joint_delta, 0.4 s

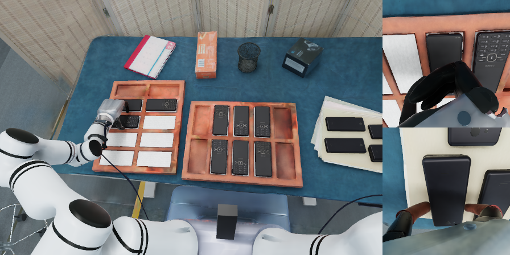R joints 24 -75 -7 -68 -56 56 -36, 344 -556 36, 0 -25 -97, 100 2 -1, 55, tips -6 86 129, -14 136 147, -18 83 83, -33 84 73, -48 86 62. L joints -35 -77 -7 -76 40 41 25, 434 411 49, 0 -19 -98, 100 -2 1, 66, tips 12 82 131, 27 138 147, 33 80 94, 46 78 77, 62 74 66. Camera 3 2 889, 43 15 -89, 9 -99 -12

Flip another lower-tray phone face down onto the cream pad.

R497496500503500508497519t500495504i500503500 L499475501527494498502499t500501500i500499500
